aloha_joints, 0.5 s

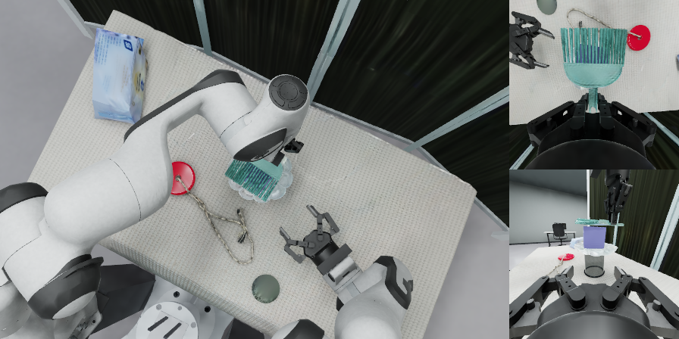R joints -16 31 -7 -138 92 93 147, 477 -185 96, 40 91 -11, 92 -40 0, 85. L joints -22 28 -6 -90 3 116 112, 608 -54 213, -2 2 -100, 10 99 1, 18. Camera 342 -133 1271, 17 9 -98, 46 -89 0
[-0.385, 0.492, -0.098, -1.574, 0.055, 2.033, 1.962, 0.22, -0.272, 0.535, -0.122, -2.401, 1.602, 1.629, 2.569, 1.00]

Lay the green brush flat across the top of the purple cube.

[-0.391, 0.472, -0.096, -1.622, 0.063, 2.089, 1.930, 0.00, -0.272, 0.535, -0.122, -2.401, 1.602, 1.629, 2.569, 1.00]
